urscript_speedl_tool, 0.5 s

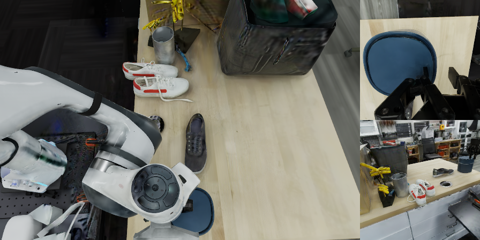R -44 691 72, -1 100 1, -100 -1 -1, 41. Camera 845, -1 89 46, 100 1 0

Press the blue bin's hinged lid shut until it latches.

speedl(in_tool([0.000, -0.001, 0.009, 0.00, 0.00, 0.00]), a=5)
rq_move(138)
